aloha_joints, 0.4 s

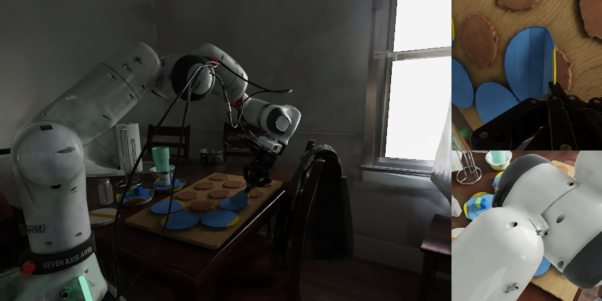R joints -9 50 7 -71 9 92 116, 612 15 71, -48 27 -84, 72 -43 -55, 2. Camera -123 -622 437, 69 69 -21, 70 -71 -4
[-0.158, 0.880, 0.124, -1.244, 0.150, 1.605, 2.018, 0.02]

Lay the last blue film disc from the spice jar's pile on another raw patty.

[-0.160, 0.894, 0.126, -1.241, 0.152, 1.617, 2.012, 0.20]
